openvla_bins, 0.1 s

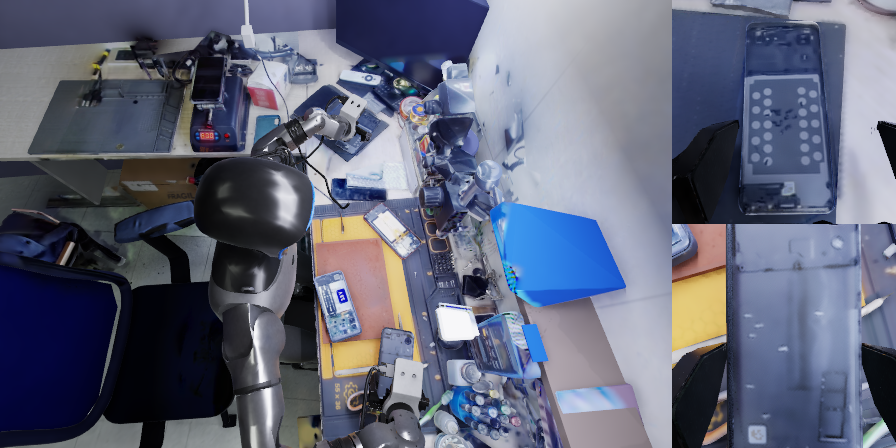R 120 320 645, 8 -11 99, 98 18 -6, 71. L 63 -278 927, 43 -23 87, 79 55 -25, 81. Camera 800, 0 -40 -92

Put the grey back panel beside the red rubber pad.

128 128 128 128 128 128 94 127 126 129 127 127 126 255
